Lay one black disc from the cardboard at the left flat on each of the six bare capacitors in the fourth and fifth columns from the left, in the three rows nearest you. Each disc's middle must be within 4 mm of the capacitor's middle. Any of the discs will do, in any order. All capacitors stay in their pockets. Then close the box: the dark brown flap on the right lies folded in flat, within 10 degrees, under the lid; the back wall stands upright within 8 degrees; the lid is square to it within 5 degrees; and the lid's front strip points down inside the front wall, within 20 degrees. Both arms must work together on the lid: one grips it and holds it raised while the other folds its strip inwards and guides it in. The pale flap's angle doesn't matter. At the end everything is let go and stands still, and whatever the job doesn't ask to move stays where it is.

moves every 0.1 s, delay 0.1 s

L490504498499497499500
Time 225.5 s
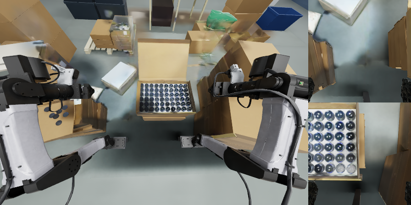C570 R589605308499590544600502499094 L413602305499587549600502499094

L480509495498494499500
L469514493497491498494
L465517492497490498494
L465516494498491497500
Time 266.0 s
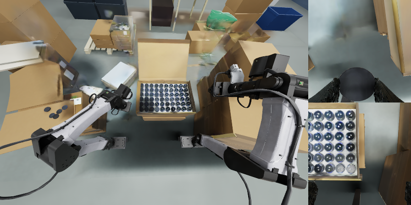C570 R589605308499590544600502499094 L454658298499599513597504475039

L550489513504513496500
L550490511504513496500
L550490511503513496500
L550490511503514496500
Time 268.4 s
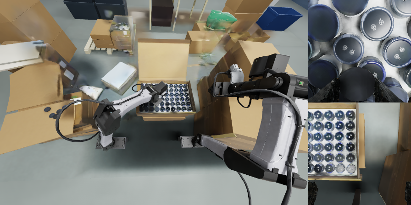C570 R589605308499590544600502499094 L507668315513598517574502433039

L510500491499505498500
L510499490499505498500
L509499490499505498500
L509499490499505498500
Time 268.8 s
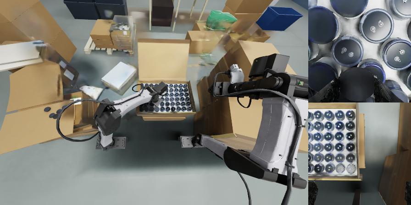C570 R589605308499590544600502499094 L508669315513598518574502432039

L507498491498504498500
L505497495499503498500
L502497498
L500497500
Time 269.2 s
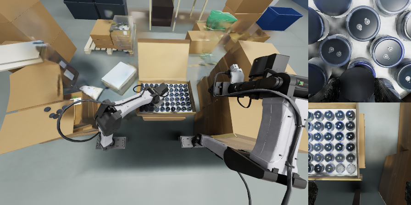C570 R589605308499590544600502499094 L510669312515598516571500430039

L500497500
L500496501
L500496501
L500496501
L500496501
L500496501
L500496501
L500497501
L500497501
L500497501
L500497501
L500497501
L500497501
L500498501
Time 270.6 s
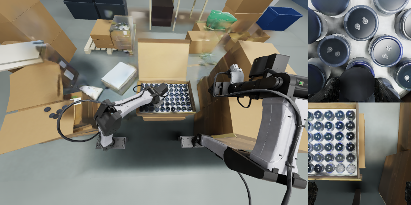C570 R589605308499590544600502499094 L510669312516598515571500429039

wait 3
L500503499500500501500
L501506498499500502500
L501506498
L501509498
L501512498498501503500
L501514498498501503500
L501514498498500503500
L501514498498500503500
L501514498498500503500
L501514498498501503500
L501514498498501503500
L501513498498500503500
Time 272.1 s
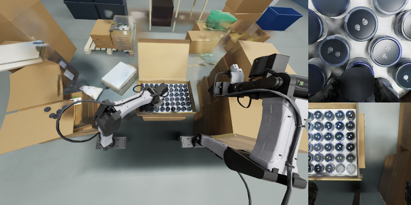C570 R589605308499590544600502499094 L510669312516598515571500429039

L501510499
L502503501
L502497502
L501496502
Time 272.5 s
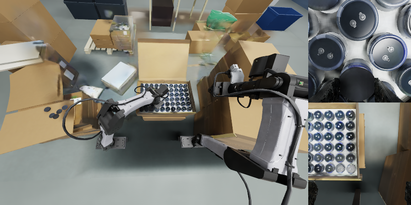C570 R589605308499590544600502499094 L510673311514598513570500429039

hold
hold
hold
L499494499501500499500
L499488500502500498500
L499488500
L499487499
L499490499
L499493499501500499500
L499493499
L498496499
L499499499500500500500
L498499499
L498499499
L498499499
L499499499
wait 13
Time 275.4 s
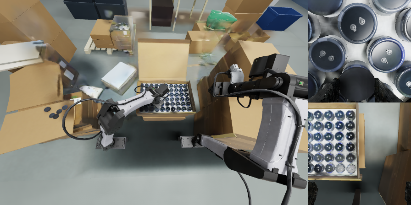C570 R589605308499590544600502499094 L511672312514598514570500429039

L500498500
L500498500
L500498500
L500498500
L501497501
L501497501
L501497501
L501497501
L501497501
L501498501
